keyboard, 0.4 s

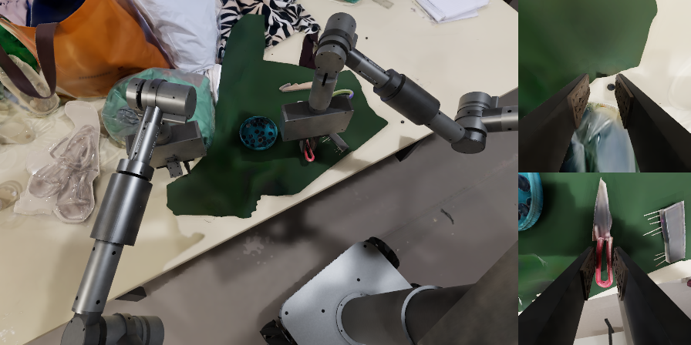R 125 700 397, 1 100 0, 98 -1 18, 20. L -195 702 331, 0 100 2, -97 0 -26, 28. Base. Camera 750, 0 91 42, 100 0 0

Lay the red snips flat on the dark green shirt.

R> a4 s3 x7 L> a3 w1
